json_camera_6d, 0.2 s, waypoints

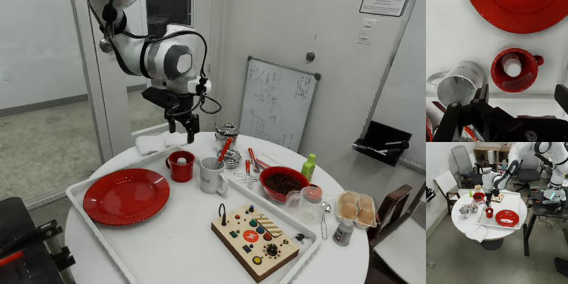R -104 -13 870, -6 87 49, -71 -39 59, 84. Camera 590, 5 -87 -50
{"arm": {"position": [-0.104, -0.013, 0.870], "rotation": [-0.706, 0.313, -0.635, -0.706, -0.386, 0.594], "gripper": 0.084}}

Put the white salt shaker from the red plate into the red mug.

{"arm": {"position": [-0.103, -0.014, 0.871], "rotation": [-0.706, 0.317, -0.633, -0.706, -0.387, 0.593], "gripper": 0.084}}
